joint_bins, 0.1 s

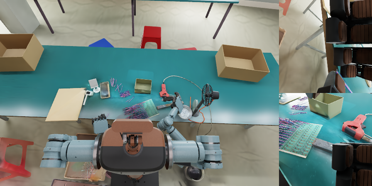R joints 107 -102 46 87 -61 -86 -66, 468 -273 122, 31 75 -58, -46 65 61, 144, tips -79 -43 124, -125 -203 92, -100 -217 86, -14 -82 62, 5 -92 53. L joints -94 -82 -12 48 -75 103 -112, 334 287 11, 40 41 -82, 70 44 56, 0, tips -71 86 96, -67 101 100, -38 88 76, -12 82 62, 8 92 53. Camera -156 -18 1219, 53 -1 -85, 0 -100 2

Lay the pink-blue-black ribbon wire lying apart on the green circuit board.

128 128 128 128 128 128 128 254 128 128 128 128 128 128 128 128 128 128 128 128 128 128 128 125 127 128 133 127 125 134 0 128 128 128 128 128 128 128 128 128 128 128 128 128 128 128
